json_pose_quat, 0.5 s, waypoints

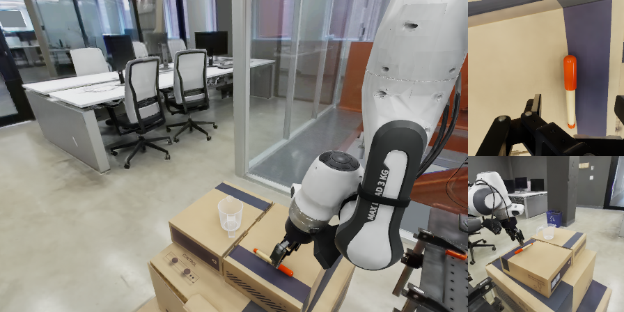R 478 99 60, 26 -2 -97, 17 98 3, 76. Camera 291 544 613, 55 -69 -47, -79 -62 -2
{"arm": {"position": [0.478, 0.099, 0.060], "rotation": [0.131, 0.088, 0.987, 0.002], "gripper": 0.076}}

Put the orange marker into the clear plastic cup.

{"arm": {"position": [0.463, 0.097, 0.045], "rotation": [0.154, 0.030, 0.988, -0.002], "gripper": 0.075}}
